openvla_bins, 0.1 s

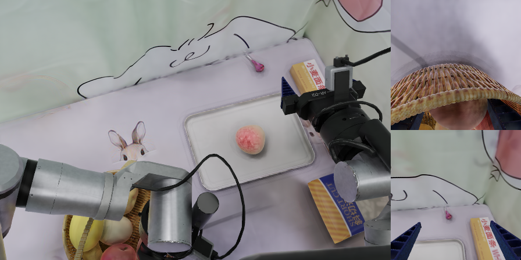R 243 -119 766, -21 -73 65, 97 -22 7, 103. L -94 265 786, -16 53 83, -33 76 -55, 79. Camera 866, 0 -39 -92

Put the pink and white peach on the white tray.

128 128 128 128 128 128 255 126 126 124 128 127 126 95
